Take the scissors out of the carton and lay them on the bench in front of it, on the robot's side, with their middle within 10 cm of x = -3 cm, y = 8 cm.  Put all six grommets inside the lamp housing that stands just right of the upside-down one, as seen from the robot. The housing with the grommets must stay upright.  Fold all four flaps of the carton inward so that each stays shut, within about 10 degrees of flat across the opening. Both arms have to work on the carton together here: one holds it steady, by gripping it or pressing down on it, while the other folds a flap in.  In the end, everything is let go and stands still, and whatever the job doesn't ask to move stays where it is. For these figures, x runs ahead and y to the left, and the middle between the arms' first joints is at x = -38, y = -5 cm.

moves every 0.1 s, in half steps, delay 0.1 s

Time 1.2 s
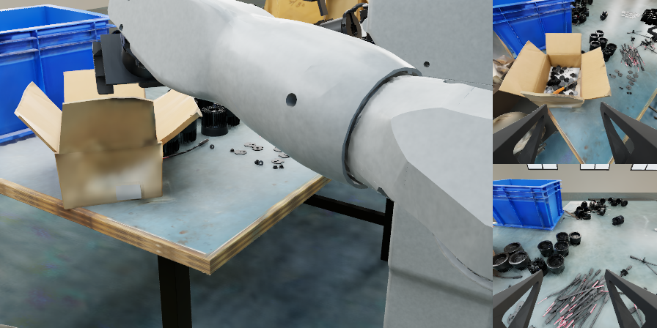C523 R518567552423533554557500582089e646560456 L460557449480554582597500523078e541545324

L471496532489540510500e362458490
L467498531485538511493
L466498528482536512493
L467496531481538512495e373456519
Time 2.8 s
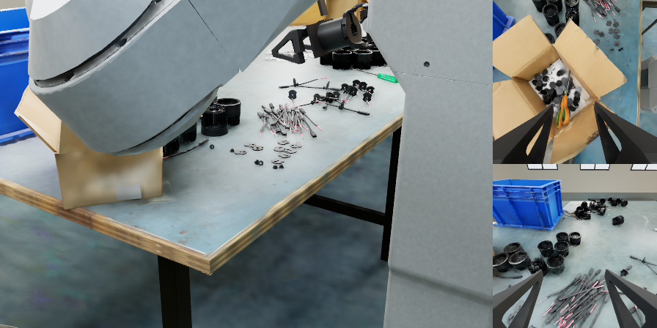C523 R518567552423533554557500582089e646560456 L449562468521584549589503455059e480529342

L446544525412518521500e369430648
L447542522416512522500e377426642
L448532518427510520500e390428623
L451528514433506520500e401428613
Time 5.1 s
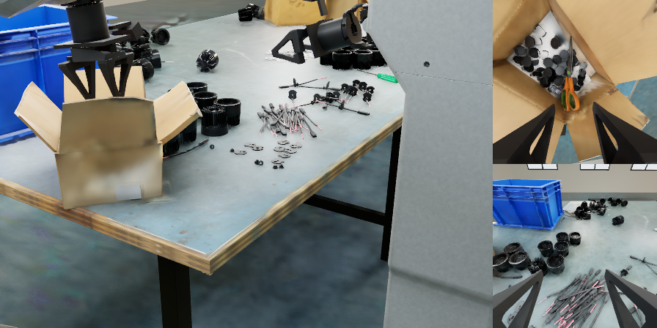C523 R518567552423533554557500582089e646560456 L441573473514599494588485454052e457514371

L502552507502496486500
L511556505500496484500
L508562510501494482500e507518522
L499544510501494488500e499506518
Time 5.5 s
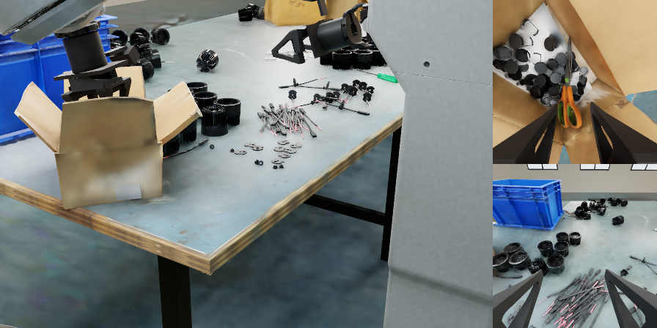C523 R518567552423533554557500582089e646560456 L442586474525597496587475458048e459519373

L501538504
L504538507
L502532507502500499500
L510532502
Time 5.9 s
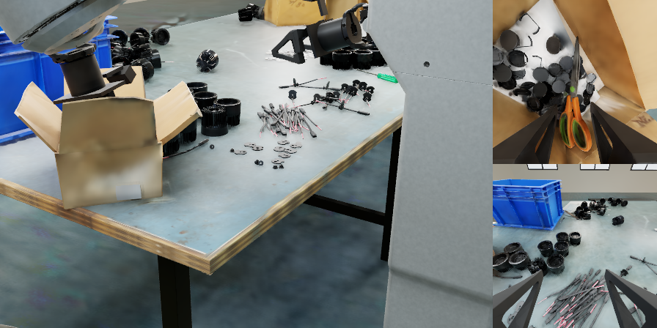C523 R518567552423533554557500582089e646560456 L441593474526596496587474459048e460521375

L508530502
L506528501
L507520504
L505512503e497496505
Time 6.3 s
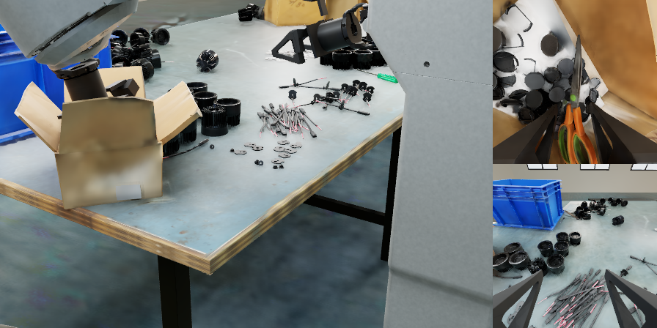C523 R518567552423533554557500582089e646560456 L443599474527596496587473459048e462523376

L503510503e495496505
L498508501
L497512503
L500514502
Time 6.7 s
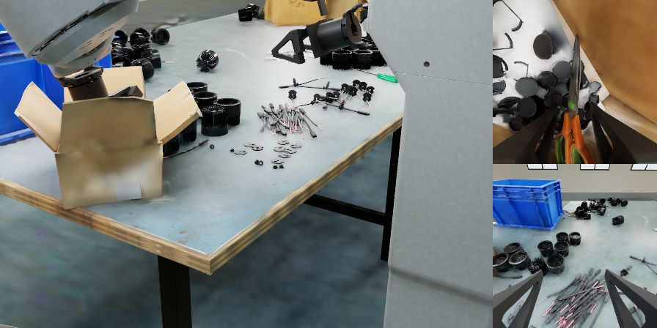C523 R518567552423533554557500582089e646560456 L444602474528596496587473459048e462523376

L501512502
L500510502
L497504503
L495504503500500500460
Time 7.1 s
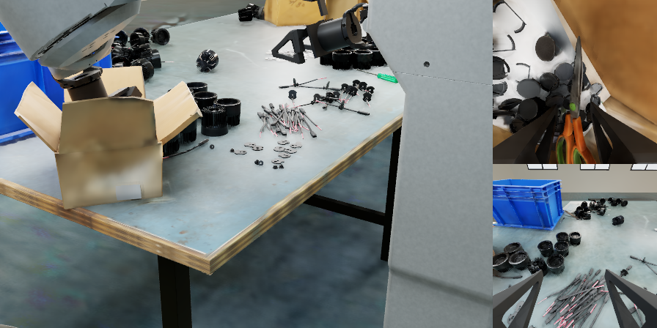C523 R518567552423533554557500582089e646560456 L444602474529596496587472459048e462524377

L495504503500500502460
L500500502500500500468
L497500503501500502477
L497500503501500502477
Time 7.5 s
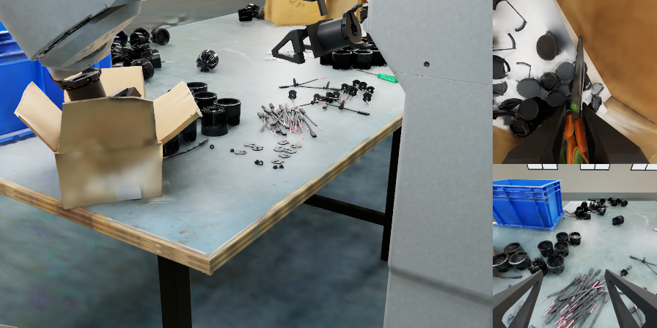C523 R518567552423533554557500582089e646560456 L443603474529596496587472459025e462524377

L498502501501500502477
hold
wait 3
L493476502
L489452503
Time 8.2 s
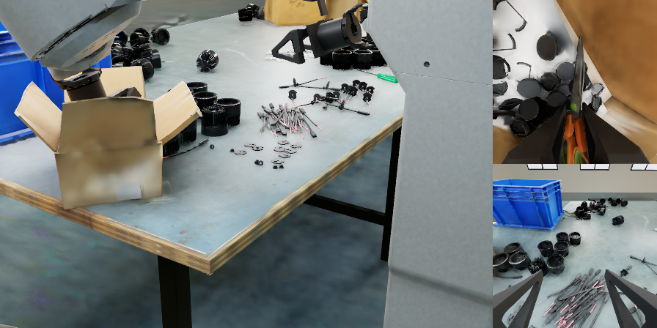C523 R518567552423533554557500582089e646560457 L443602474528596496587473459025e461523377

R485500492502490500493 L488428505
R470500486502480500493 L484414504
R466500487504476501500 L480412505
R475496494504486501500 L487440503
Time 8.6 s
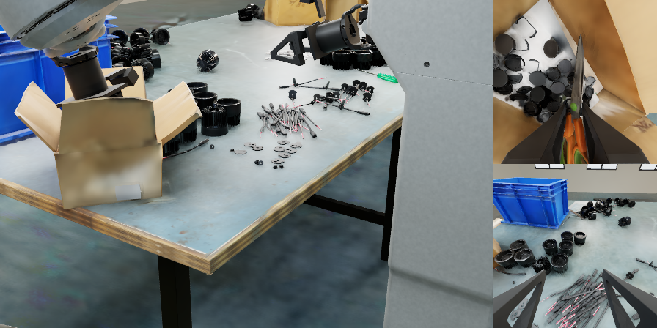C523 R515568551418533546549499587082e647560461 L442590475528596496587473458025e459519375

R475496492504484501494 L500444500509500504490
R469498486504478501494e508504556 L515434500518502509490
R463498484504476501500 L522426493520502509490e499474440
R476496496504486499500 L515454489511500505490e498478460
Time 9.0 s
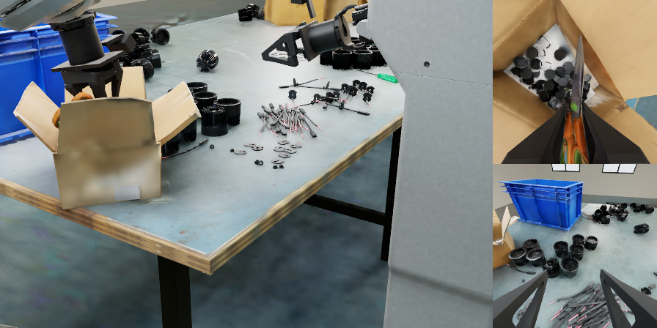C523 R509568547412532535536497593075e648561470 L442577476521598507588484455025e458515369

R475496494504484499493 L511450490511502507490
R469498486504478499493 L515436498518502511490
R461498482504476499500 L525422498522504512490
R476494496504486501500 L515454489511500505490
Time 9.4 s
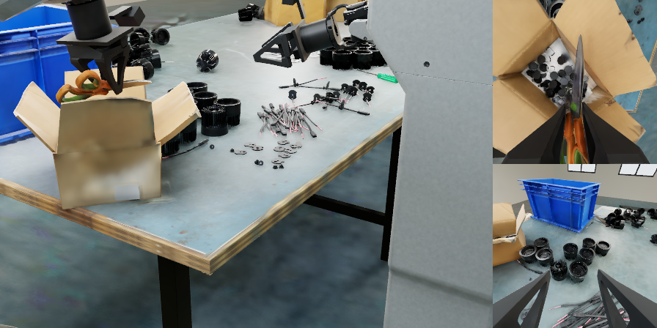C523 R503568544408532524523495597068e648562479 L444565477513597518588497452025e459512361

R472494495504482499494 L530472479509500504490
R461498484505474497494 L552470474515502508490
R466502487505478497500 L565478471512504503490
R468492496504482499494 L559496463508502502490
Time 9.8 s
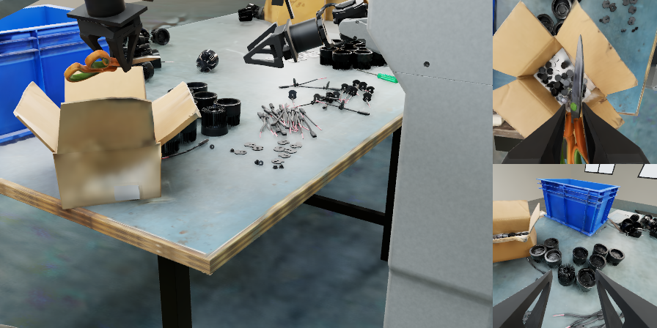C523 R496568541406533511509492599062e645562489 L452559473508596527587507451025e462511352

R466496487505478497494 L557506463507500504490
R465498485505476495500 L574504459508502502490
R476496498505486497500 L558510467
R475492500505486497493 L556512465504502499490
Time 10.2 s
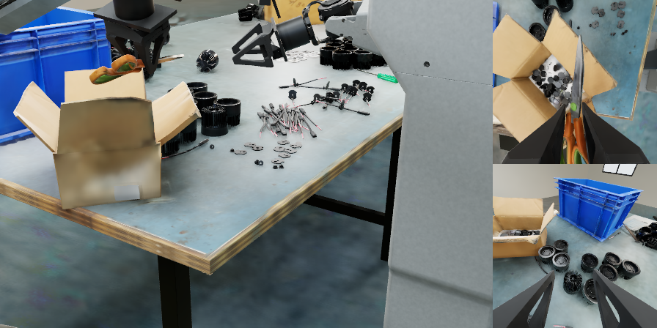C523 R491567538406534499495490599055e642563498 L461559468504594533586513451025e467511343

R470498488503480495493 L556502467509500504490
R464502487504478493500 L575504457507502504490
R473494499505488497500 L559512463
R474492497505486497494 L556514467504502499490e533500461
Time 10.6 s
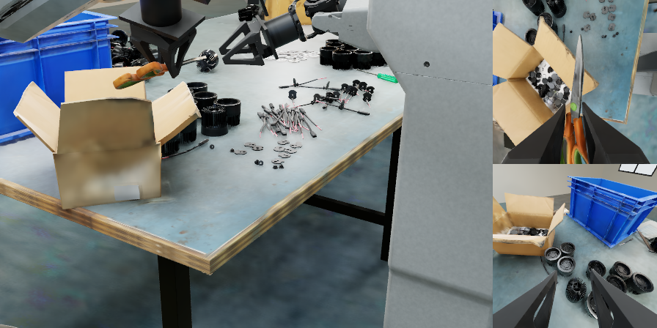C523 R485567535408537488483489598048e637562507 L471560463499592538585520452025e472510334

R469500486506478493494 L557510469509502504490e539498452
R464504487506476491500 L572512463511502505490e543490443
R457492497508478492493 L574542459512504503490e547490444
R454490494509474490493 L565564463512504503490e548494448
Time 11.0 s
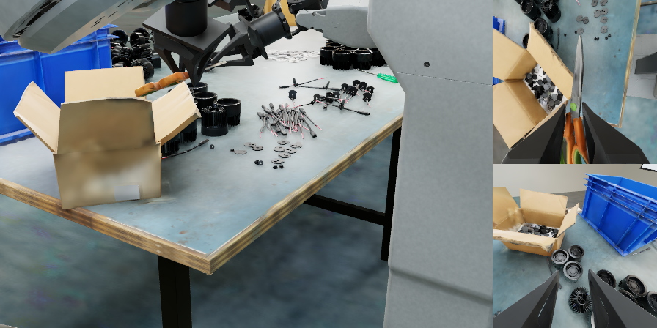C523 R479568531413542475467488594040e631561516 L479561459495589545584528454025e478510327

R461490498508480494500 L546558473508502502490
R466492497508484494494 L530566481508502502490
R469500492506484491494 L517572490507504504490
R468504488505480487500 L506578491507502504490
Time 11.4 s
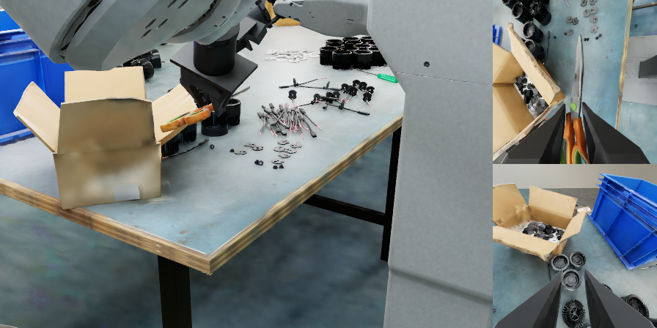C523 R472567528420548464453486587029e621559526 L485573456493585552582535455025e485511320

R473494499506488493500 L505552495
R473492501507488496494 L507552496504500501490
R473500493506484491494 L502560500509502504490
R471508484505480487500 L502576499509502504490
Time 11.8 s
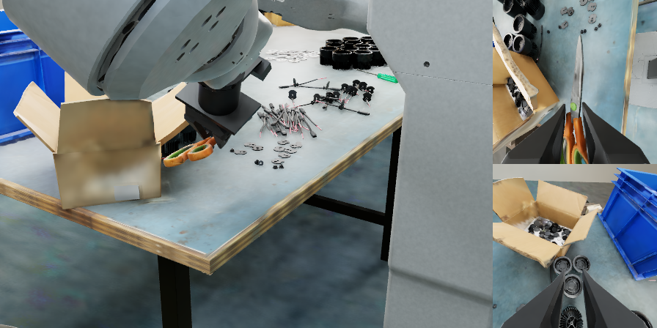C523 R467567525428554457442487580023e612556533 L486584455490582557580540456025e489514319

R476494498506490493500 L506554493
R471496491508486492493 L509552496502500499490
R466504479508480485493 L506556501504502501490
R470506480505482487500 L498550500
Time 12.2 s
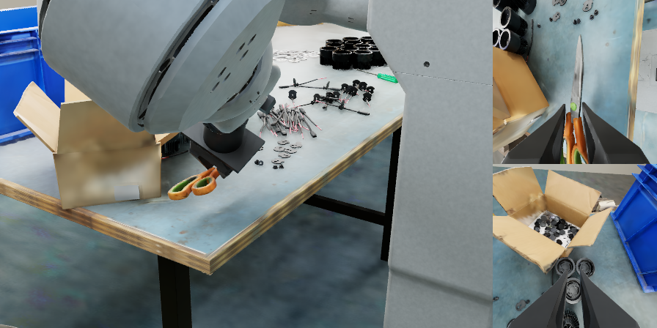C523 R463571520442564449429491570014e602552538 L486598455488579560579545458025e492518319

R467496485506486491496 L500542498
R471502482507484487500 L503538503
R472508479508484485500 L504540501e519526507
R478496488504492493500 L504526499e516518502
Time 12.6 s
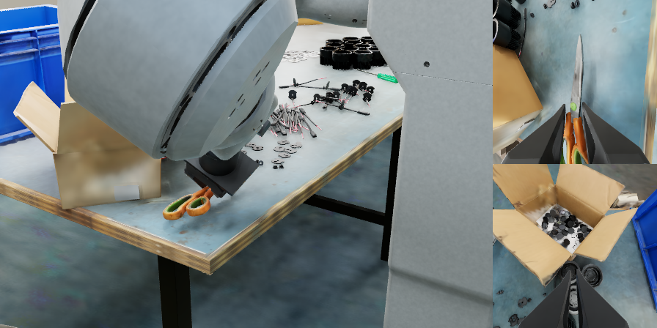C523 R458572517452569446422494562008e592549542 L485605455487579560579545458025e494522321

R482494489503494495493 L511512497
R486502490504492493493 L507504498
R486508490504492493500 L504502499
R485502488503494495500 L502502499
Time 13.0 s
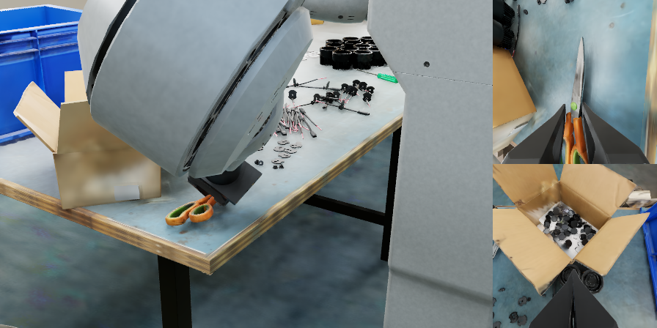C523 R455573514460574445418498557000e585546543 L486607455487578561578546458024e496524321

R486498490503494495500 L503502497
R488498491503494495500 L505502497
R488502491503494495500
R491502494
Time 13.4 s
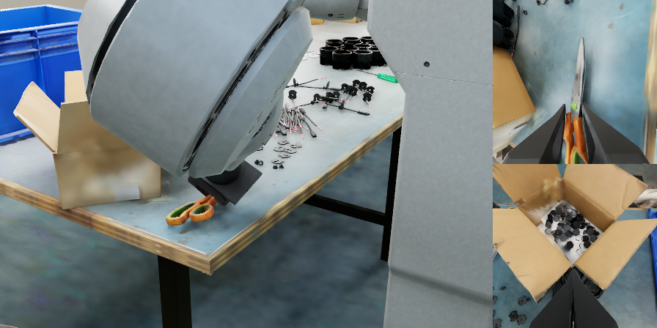C523 R453573512465576445415499553000e580545543 L486607455488579561579545458024e496524321

R494498499
hold
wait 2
L500500500500500500514
L500500500500500500514
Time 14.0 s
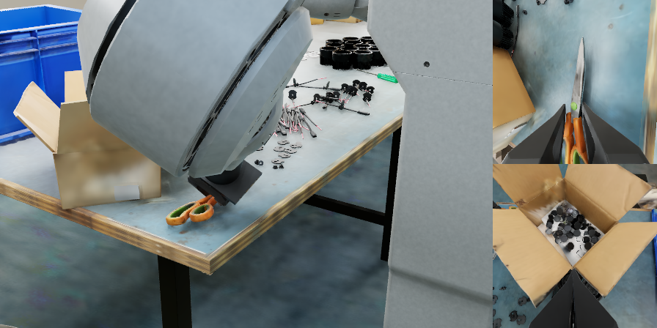C523 R453573511466576445415500552000e579544543 L486607455488579560579545458024e496524321

L500500500500500500512
hold
hold
hold
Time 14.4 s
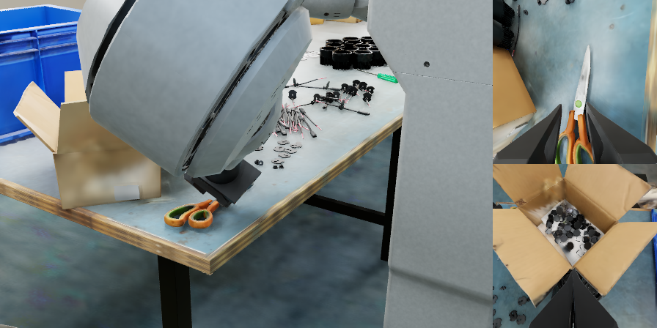C523 R453573511466576445415500552000e579544543 L486607455488579561579545458036e496524321

hold
L497470497
L495440497
L497430497
L470438488505490495495
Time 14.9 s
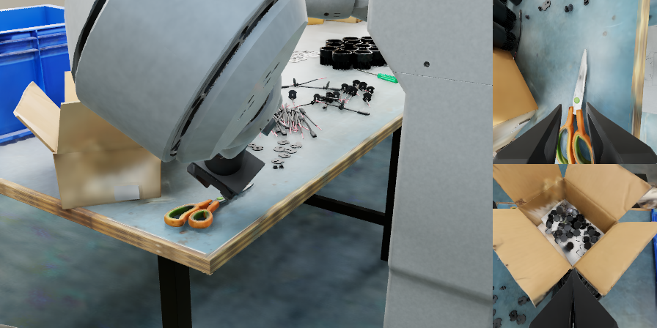C523 R453573511466576445415500552000e579544543 L487602454489579560579543457036e495520319

L455448476508480485495
L461468474505484489500
R496518491500502500500 L467478467503486486494
R494534482500504500500 L460472469507482481494
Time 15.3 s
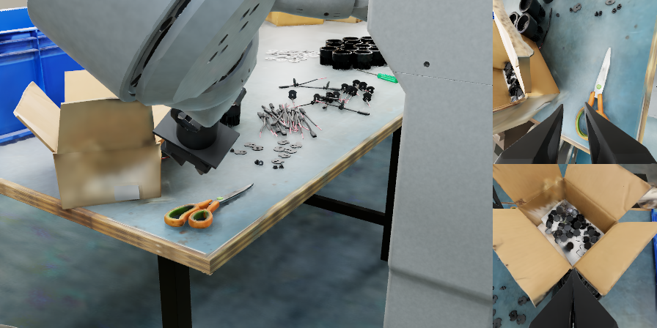C523 R452574511466577445415500553000e579545542 L478591450489577562588537469028e492510314

R495532478 L467478469505484487500
R500534475 L453474467504484491494
R499534481499502498500 L453470467506480483494
R497526489 L460476469505484487500
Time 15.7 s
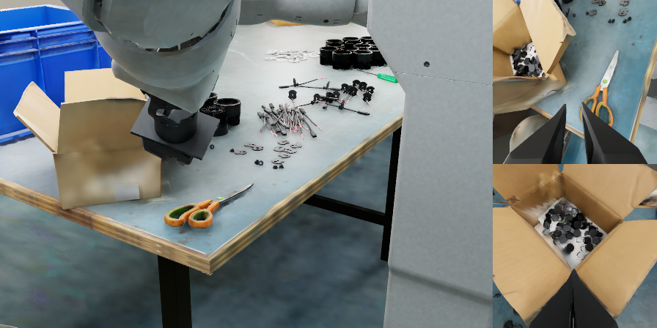C523 R451580508465577446416500554000e578547540 L470585445491575565595526483019e490501311

R500520492 L453476465503484488494
R501520496 L449470466506480483494e491444485
R500518498 L459478473505482487500e495456488
R501520496 L455484482503482488500
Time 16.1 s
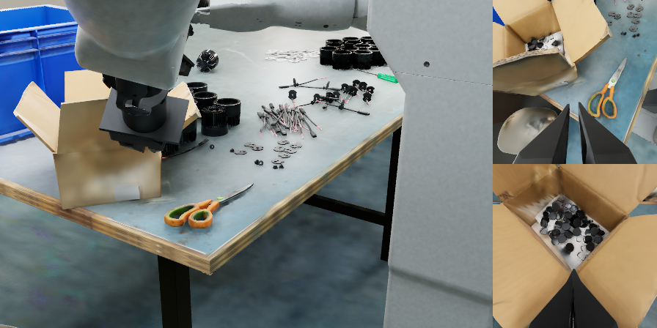C523 R451583508465577446416501555000e578547538 L459578439488573567598519496013e489492308

R499520496 L460486494504482483500
R501522496 L460480504505484487500
R501520496 L460480512506488493488
R503520497 L469486517504490493488
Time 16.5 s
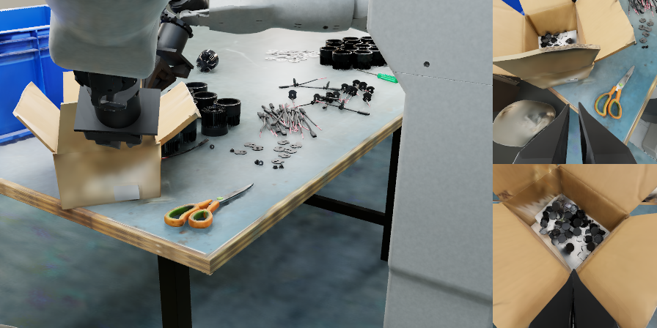C523 R450583508465576445416500554000e578548538 L454576439489572568599508507002e488490308

R505520497 L475492516504490493500
R505520497 L483492518503492495500
R503520497 L484494513503494497500
R505520497 L484492513503496497500
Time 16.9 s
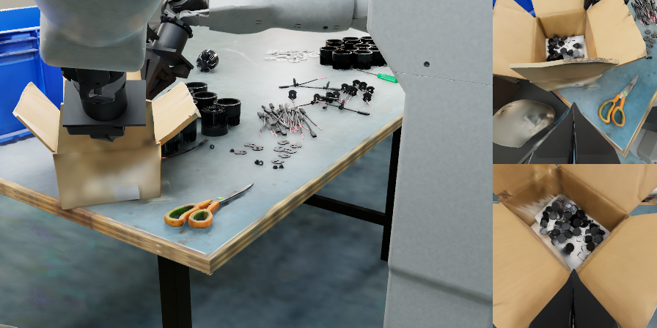C523 R450583508465576445416500554000e578548538 L450575441489572569599503512000e488493309

R505520497 L485492511503496497500
R502520499 L483492510503494497500
R505520497 L485494509501494496500
R505520497 L490498506
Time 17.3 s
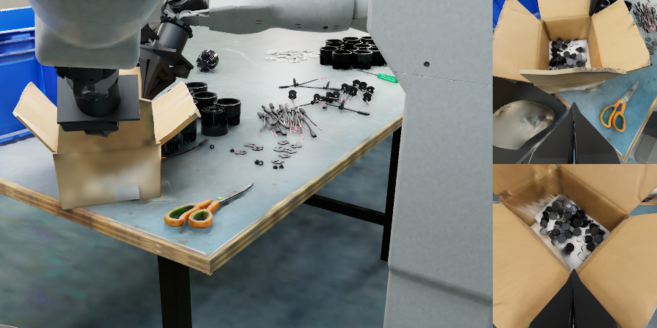C523 R450583508465576445416500554000e578548538 L448574443489571569599500515000e488495310

R502520499 L495496505
R503520497 L497498503
R505520497 L498498501
R505520497 L498498501
R505520497 L496498501
R503520497
R503520497
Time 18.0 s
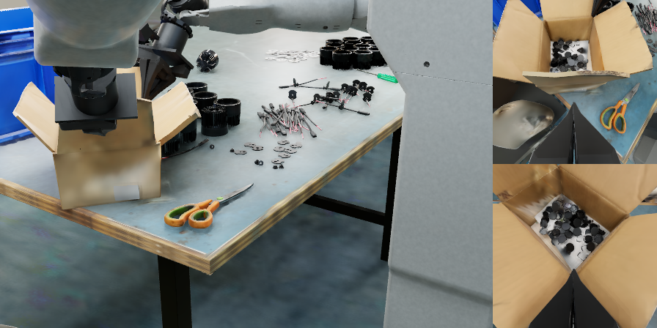C523 R450583508465576445416501554000e578548538 L447574443489571569599500516000e488497310

R505520497
R505520497
R503520497 L495494530
R503520497 L491490560502496500500
R505520497 L494486556506498501500
R505520497 L492492556502500500500
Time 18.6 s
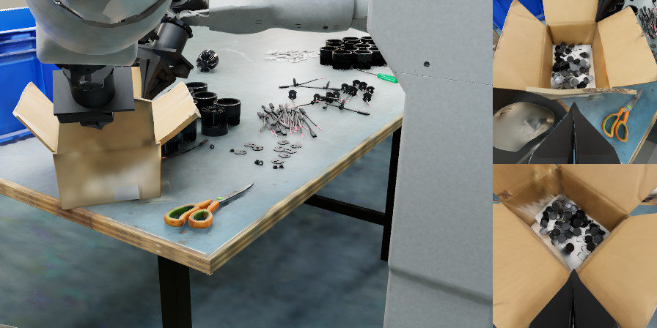C523 R450583508465576445416501554000e578548538 L445572452487570570598499519000e488506315

R504520499 L485500558494500500500
R502520499 L487494552
R503520497 L490504555500502500500
R505520497 L489532551494502500500
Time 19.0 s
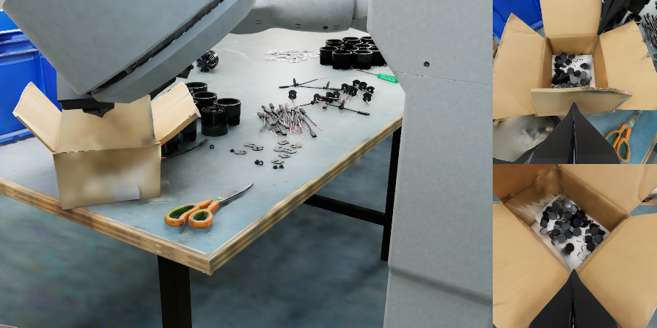C523 R450583508465576445416501554000e578548538 L443573460488573567598500518000e487517323

R502520499 L487526542
R503520497 L495522536498500500500
R505520497 L496538522494500499500
R505520497 L489534512
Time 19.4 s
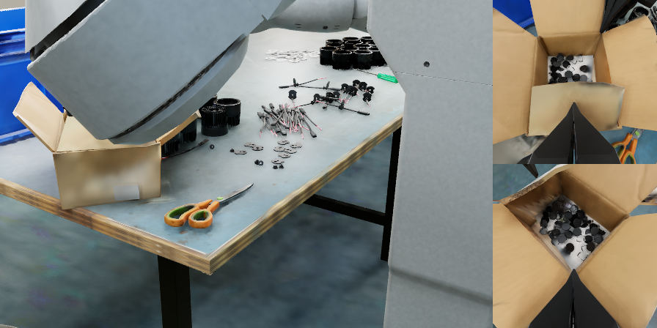C523 R450583508465576445416501554000e578548538 L441580466488576564598500519000e486524330

R504520499 L500524508e491500510
R503520497 L502514500e489490501
R503520497 L495508497
R503520497 L495510497
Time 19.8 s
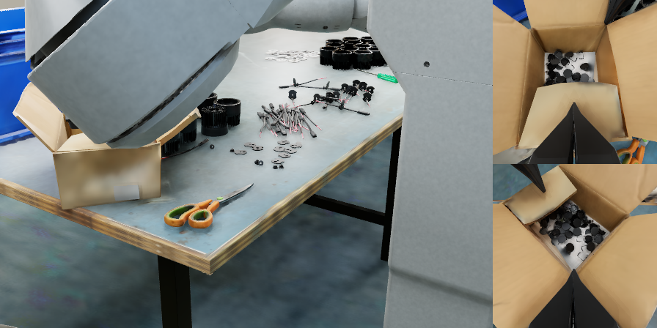C523 R450583508465576445416501554000e578548538 L442584468489576564598499518000e485525332

R505520497 L498512500
R504520499 L487480472498512501500
R503520497 L477446445498524501500
R503520497 L453448426497524505500e469406453
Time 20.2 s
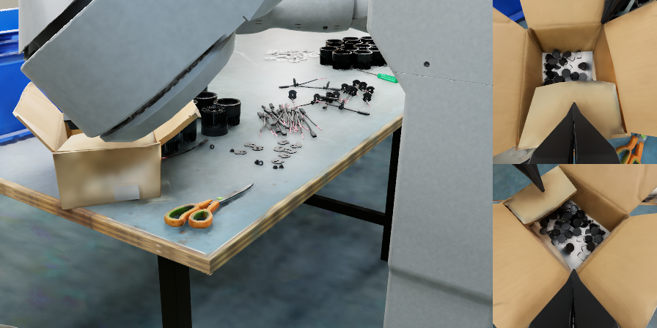C523 R450583508465576445416501554000e578548538 L443583466495576564599496512000e483522331

R505520497 L432466427498520510500e476422463
R505520497 L440484435497518505500
R503520497 L451500440498518501500
R503520497 L453506443498520501500
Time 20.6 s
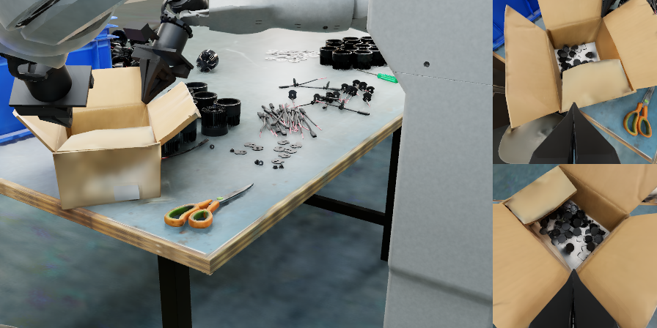C523 R450583508465576445416501554000e578548538 L432575453502576564600500497000e479508324

R505520497 L446502445497518503500
R505520497 L433498464497518503500
R503520497 L426500483498520501500
R503520497 L426498500501516504500
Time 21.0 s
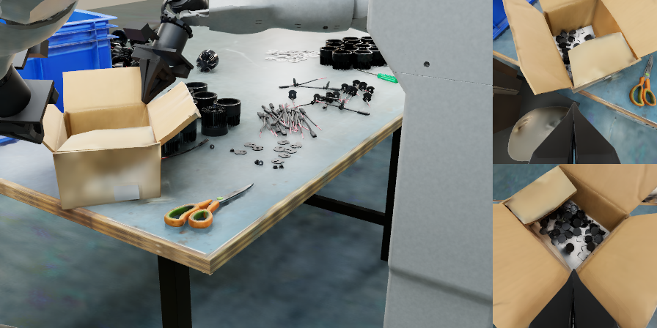C523 R450583508465576445416501554000e578548538 L422577443512578561598499482000e477505325

R505520497 L436498523501518502500
R505520497 L442502535500524500500
R503520497 L449502539501518502500
R503520497 L468488560503516503500
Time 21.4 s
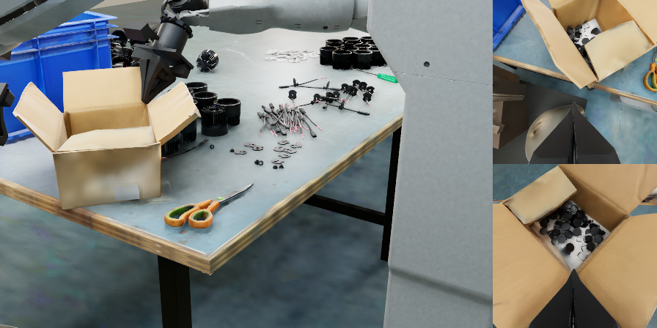C523 R450583508465576445416501554000e578548538 L409578446520579559595499469000e471511336

R505520497 L491486568500520502500e475532572
R505520497 L491488566500518502500e478530571
R503520497 L531486555502514499500
R503520497 L557478535502508499500
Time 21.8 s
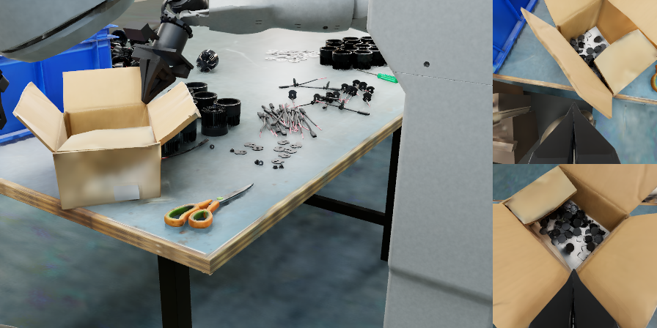C523 R450583508465576445416501554000e578548538 L407575458526579556591500458000e467516348

R505520497 L545486509
R505520497 L550494505500504500500
R503520497 L562494510500506500500
R503520497 L558494509500506498500
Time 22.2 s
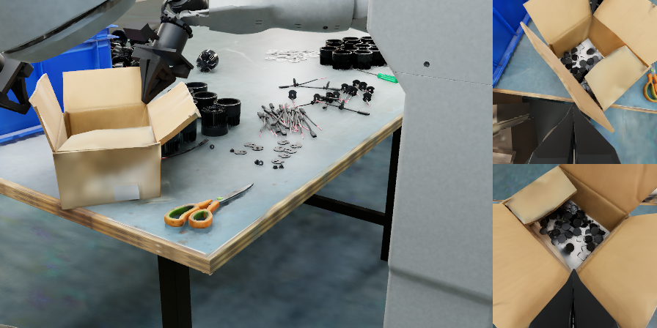C523 R450583508465576445416501554000e578548538 L417571462527578556589501455000e468516346

R503520497 L554512508500508498500
R503520497 L558526509500508500500
R505520497 L551526509500506498500
R503520497 L540532504500508498500
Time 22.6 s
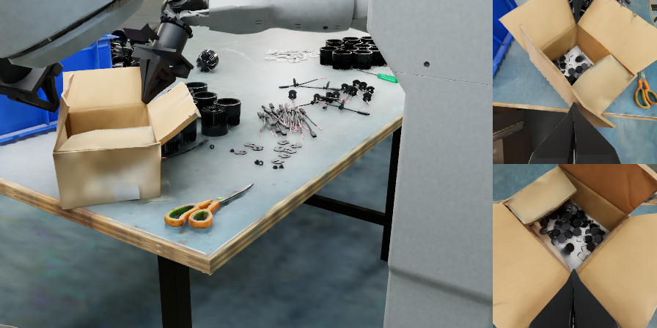C523 R450583508465576445416501554000e578548538 L426573464530577556587501451000e469516344

R503520497 L526536505502508500500
R505520497 L520536503502506500500
R505520497 L520536503500506500500
R502520499 L516528500
